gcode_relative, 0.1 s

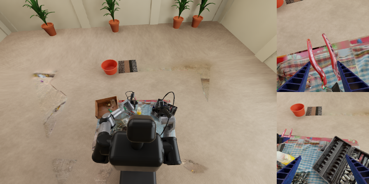R 442 -218 247, 81 13 -57, 16 -99 0, 103. L 586 58 69, 63 -15 -77, -19 -98 4, 64. Camera -99 -11 1308, 56 1 -83, 2 -100 0

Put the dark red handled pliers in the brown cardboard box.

T2 G91 G1 X-4.1 Y14.8 Z11.5 A0.3 B0.1 C2.8 S22.8
